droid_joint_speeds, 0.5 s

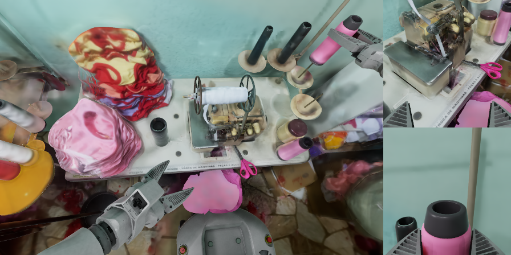R joints -16 -19 3 -83 9 -43 22, 851 -302 389, 94 20 -27, 21 -98 1, 62. L joints 86 64 -29 -120 -39 33 -45, 450 257 216, 47 -60 -65, -78 -62 1, 98. Camera 382 268 771, 37 -11 -92, -9 -99 8

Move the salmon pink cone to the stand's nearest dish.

[0.00, 0.00, 0.00, 0.00, 0.00, 0.00, 0.00, 0.82, -0.04, -0.02, 0.01, -0.01, 0.02, 0.03, -0.03, 0.17]
